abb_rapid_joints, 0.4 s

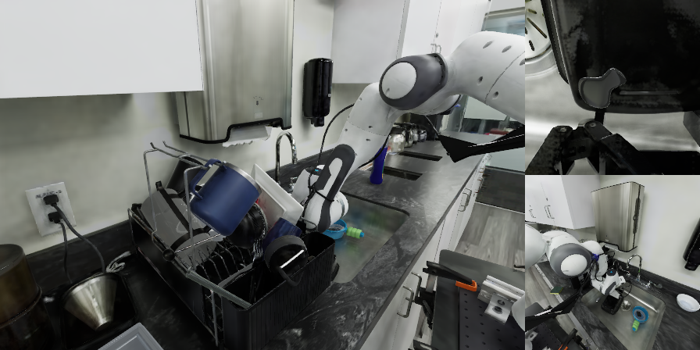R joints -25 65 10 -100 -15 183 -10, 660 -140 -113, 35 3 -94, -3 100 2, 75. Camera 241 564 472, 54 -77 -34, -82 -57 -1
MoveAbsJ [-25.1,65.2,9.6,-100.3,-15.0,182.7,-10.4], vmax, fine, tool0;
g_MoveTo 75.0;

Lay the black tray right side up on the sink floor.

MoveAbsJ [-22.6,62.4,6.2,-103.5,-11.7,178.7,-7.4], vmax, fine, tool0;
g_MoveTo 74.9;
